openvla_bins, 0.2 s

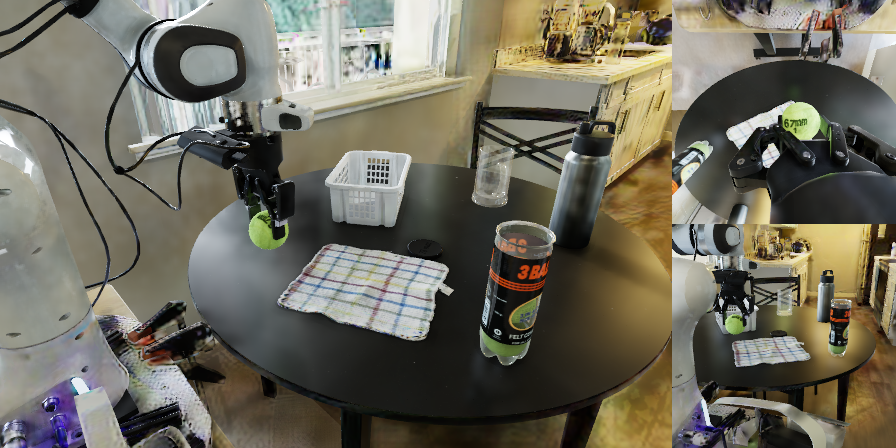R -115 6 702, 3 89 45, -68 -32 66, 64. Camera 490, -2 -89 -45

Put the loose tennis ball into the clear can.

147 123 118 128 128 128 70
